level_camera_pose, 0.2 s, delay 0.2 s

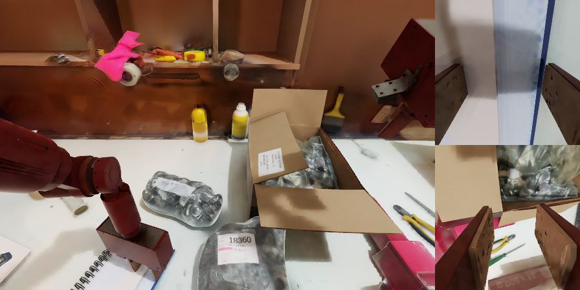R 291 161 322, 2 94 35, 7 -35 93, 27. L -160 502 252, 5 100 -1, 94 -5 -34, 51. Base. Camera 535, 0 54 84, 100 -1 0
R573540330502594535507465593027 L460625313505600499594495466051 B500500500

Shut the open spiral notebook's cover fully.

R573540330502594535507465594026 L457620312504600498593495463010
